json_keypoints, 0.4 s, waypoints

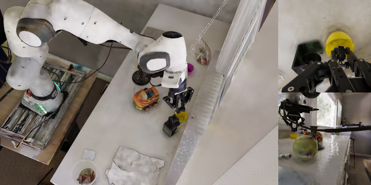R 675 49 69, 29 -31 -91, 73 69 0, 26. Camera 679 -485 1009, -18 50 -85, 94 33 0
{"arm": {"points": [640.6, 85.7, 177.6, 658.7, 33.4, 68.7, 691.9, 64.6, 68.7]}}

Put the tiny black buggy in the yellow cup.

{"arm": {"points": [645.8, 81.4, 162.9, 673.3, 37.8, 54.1, 688.2, 51.8, 54.1]}}
